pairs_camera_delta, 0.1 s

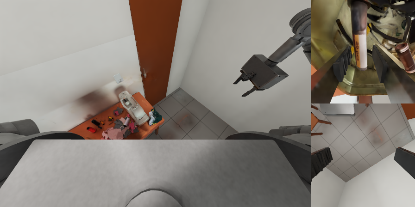R 524 -93 538, 0 54 84, 0 -84 54, 96. L -838 474 877, 0 53 85, 37 79 -49, 32. Base. Camera 1038, 0 -53 -85

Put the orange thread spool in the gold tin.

R: position x=+0 y=+0 z=+0 | L: position x=+12 y=-24 z=-25 rotation rx=-0.2 ry=+0.6 rz=+1.9 grip=+4 | base forward=+0 left=+0 turn_left=+0.0
